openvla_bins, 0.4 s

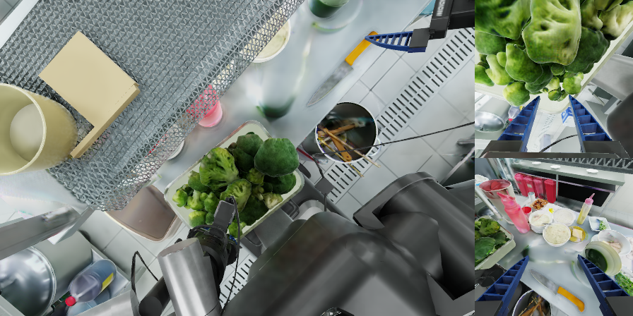R 277 -286 458, -79 -19 58, 22 -98 -2, 102. L -51 208 631, 8 4 100, 94 32 -9, 59. Camera 752, 1 2 -100

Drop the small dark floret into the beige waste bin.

128 128 128 128 128 128 255 129 128 136 128 128 128 114
